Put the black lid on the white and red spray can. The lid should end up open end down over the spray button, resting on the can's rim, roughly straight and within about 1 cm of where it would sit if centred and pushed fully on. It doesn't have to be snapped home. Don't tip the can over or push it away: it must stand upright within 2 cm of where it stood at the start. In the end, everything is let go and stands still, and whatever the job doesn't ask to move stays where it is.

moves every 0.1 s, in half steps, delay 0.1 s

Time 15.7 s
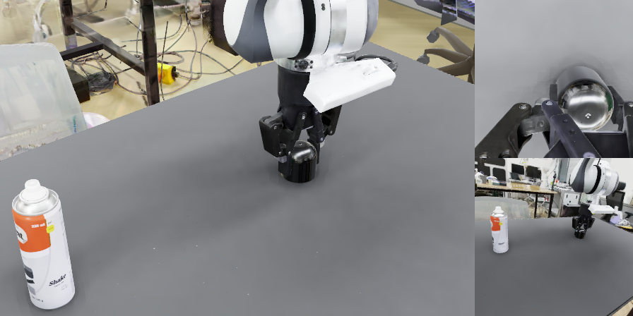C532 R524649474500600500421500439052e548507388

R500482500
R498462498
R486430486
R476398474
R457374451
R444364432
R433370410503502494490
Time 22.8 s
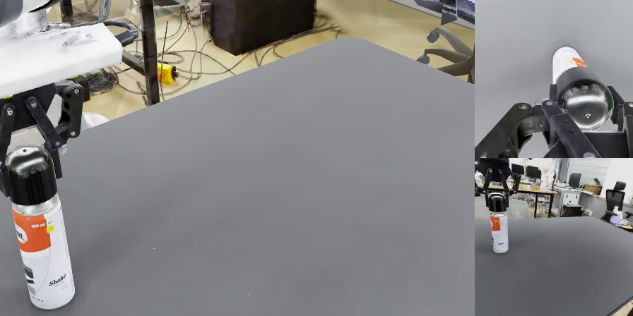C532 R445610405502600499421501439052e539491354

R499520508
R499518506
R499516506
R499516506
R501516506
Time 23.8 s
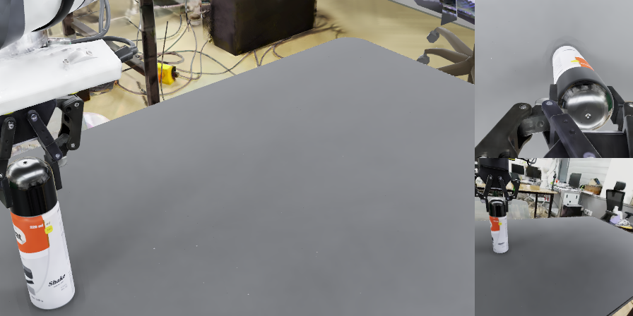C532 R445614406501600499421501439052e537493355

R506536501
R504534499
R505540497
R505546497
R507546497
R507550497500498500490
R507554495
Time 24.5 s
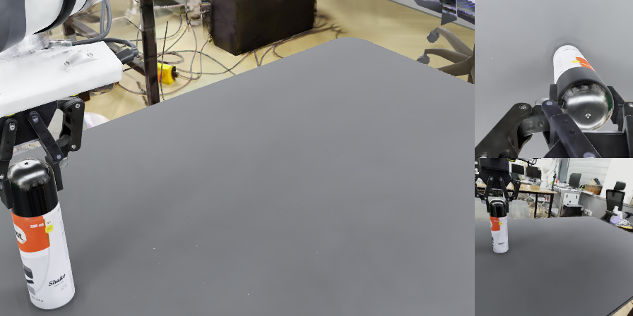C532 R445615407501600500420501439052e536493356

R507548495
R507554495
R507560495498498500490
R500500500500500500490
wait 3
R500500500500500500536
R500500500500500500536
R500500500500500500536
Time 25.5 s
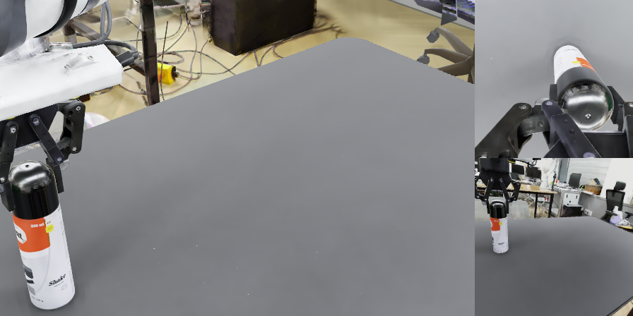C532 R445616407502600500421501439055e536493356

R500500500500500500529
R500498500500500500520
R500494500500500500511
R500480500
R500466500
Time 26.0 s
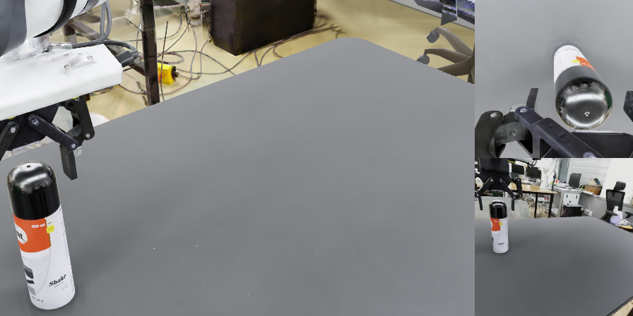C532 R445615407502600500421501439088e536493356

R502438498
R504414499
R507398497
R509394495
R511412496
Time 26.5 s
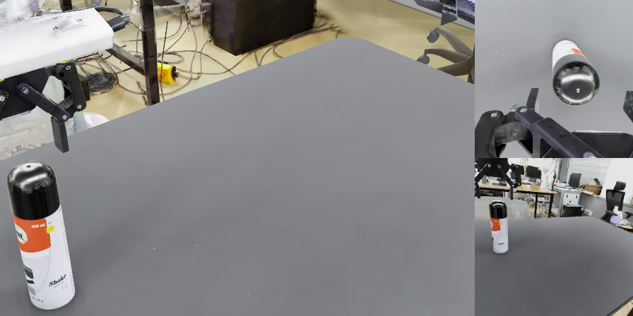C532 R443605407502600499421501439088e538491354

R511432496
R511460496
R511480496
R509492497
R509496497
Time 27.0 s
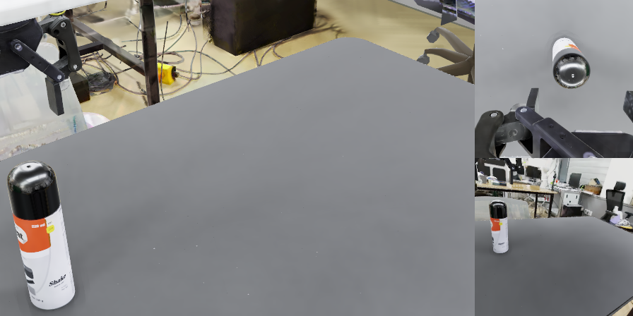C532 R444595407502600499421501439088e542489352

R509496497
R509496497
R509496497
R509496497
R509496497
R507496497
R507498497
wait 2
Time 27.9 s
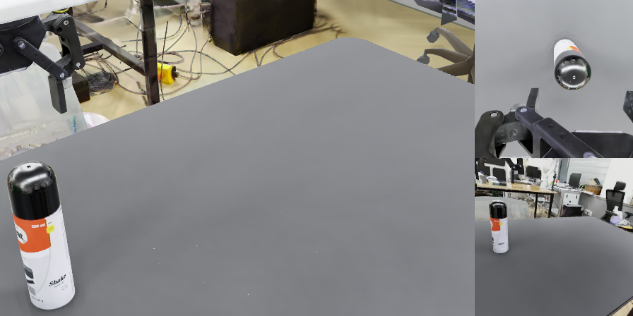C532 R445594407502600499420501439088e543488352

hold
hold
R496502501
R496502501
R496502501
R496502501
R496502501
R496502501
R496502501
R496502501
R496502501
R496502501
R496502501
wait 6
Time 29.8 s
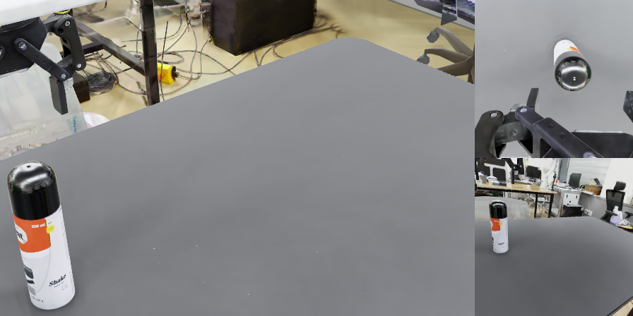C532 R445595406501600500421501439088e543488352

hold
hold
hold
hold
hold
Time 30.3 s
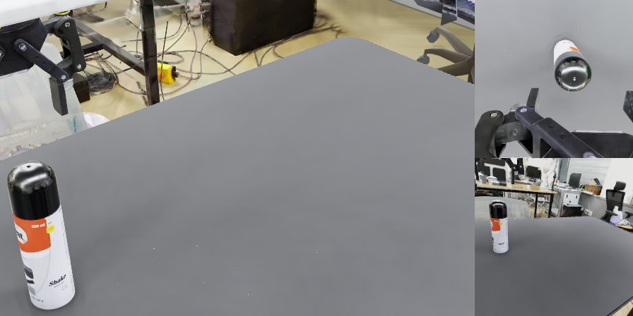C532 R445595406502600500421501439088e543488352

done
